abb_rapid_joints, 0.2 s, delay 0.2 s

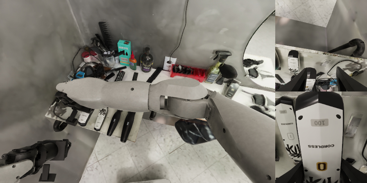R joints -64 7 91 65 34 -8 83, 514 283 91, 15 -6 -99, 38 93 0, 50. L joints 47 96 -90 -135 -80 -20 37, 331 355 122, 41 -5 -91, 10 99 -1, 44. Torso joints -38. Base. Head -5 56. Camera 166 55 726, 56 -5 -83, -9 -100 0
T_ROB_R: MoveAbsJ [-64.1,7.3,91.4,65.3,33.6,-8.4,82.6], vmax, fine, tool0;
T_ROB_R: g_MoveTo 49.6;
T_ROB_L: MoveAbsJ [46.7,95.5,-90.0,-135.0,-79.9,-19.7,37.4], vmax, fine, tool0;
T_ROB_L: g_MoveTo 43.8;
Set_torso [-38.5];
Set_base [0.0,0.0,0.0];
Set_head [-5.5,56.0];

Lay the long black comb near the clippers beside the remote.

T_ROB_R: MoveAbsJ [-59.7,11.4,93.1,58.0,35.7,-7.0,78.9], vmax, fine, tool0;
T_ROB_R: g_MoveTo 33.6;
T_ROB_L: MoveAbsJ [44.5,99.2,-89.5,-136.4,-81.4,-18.9,36.0], vmax, fine, tool0;
T_ROB_L: g_MoveTo 44.6;
Set_base [0.0,0.0,0.5];
